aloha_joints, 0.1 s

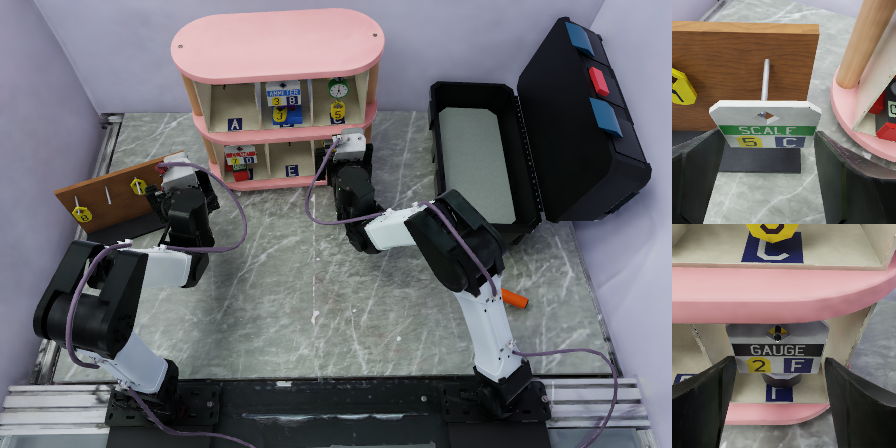R joints 38 126 68 57 33 -1, 510 -23 131, 100 9 0, 9 -100 1, 64. L joints -13 92 30 47 -36 -8, 412 309 121, 90 39 -18, 40 -92 0, 64. Camera -185 13 961, 52 -3 -85, -2 -100 2
[-0.232, 1.598, 0.518, 0.814, -0.626, -0.135, 0.74, 0.657, 2.204, 1.188, 0.992, 0.568, -0.020, 0.73]

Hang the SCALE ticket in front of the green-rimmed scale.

[-0.256, 1.539, 0.470, 0.794, -0.647, -0.153, 0.27, 0.657, 2.204, 1.188, 0.992, 0.568, -0.020, 0.26]
